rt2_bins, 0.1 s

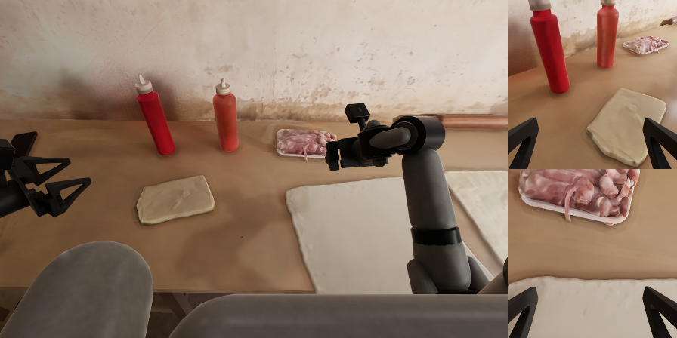R 535 -171 131, 61 10 -78, 15 -99 0, 89. L 431 446 184, 77 -60 -21, -62 -79 -1, 89. Base. Camera 65 61 572, 70 0 -72, 0 -100 0

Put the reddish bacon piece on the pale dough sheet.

0 128 128 128 128 128 128 2 128 128 128 128 128 128 3 132 128 128
